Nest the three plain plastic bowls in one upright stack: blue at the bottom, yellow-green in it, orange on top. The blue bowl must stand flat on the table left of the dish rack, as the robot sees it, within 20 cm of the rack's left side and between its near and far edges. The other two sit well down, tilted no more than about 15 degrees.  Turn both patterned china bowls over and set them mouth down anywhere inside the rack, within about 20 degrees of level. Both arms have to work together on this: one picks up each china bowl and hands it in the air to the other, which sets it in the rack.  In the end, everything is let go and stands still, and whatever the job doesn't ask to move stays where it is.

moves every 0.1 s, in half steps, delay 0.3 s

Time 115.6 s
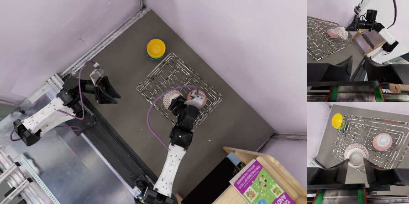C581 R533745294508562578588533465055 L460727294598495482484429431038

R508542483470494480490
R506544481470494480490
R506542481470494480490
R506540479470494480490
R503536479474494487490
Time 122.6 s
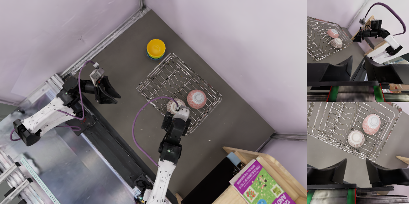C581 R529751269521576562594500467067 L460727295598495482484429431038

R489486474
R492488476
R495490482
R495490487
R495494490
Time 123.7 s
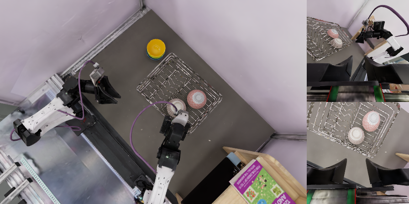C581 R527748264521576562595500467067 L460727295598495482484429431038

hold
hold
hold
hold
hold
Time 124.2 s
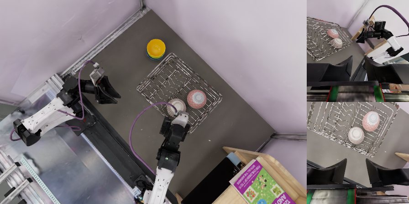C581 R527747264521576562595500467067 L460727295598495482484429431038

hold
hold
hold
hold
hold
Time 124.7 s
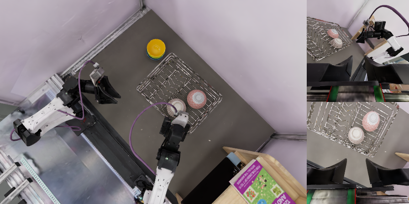C581 R527747264521576562594500467067 L460727295598495482484429431038

hold
hold
hold
hold
hold
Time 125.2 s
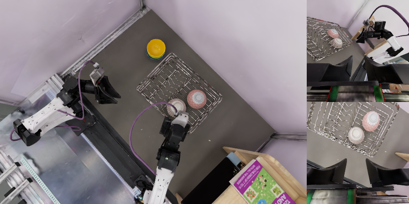C581 R527747264521576562594500467067 L460727295598495482484429431038

done
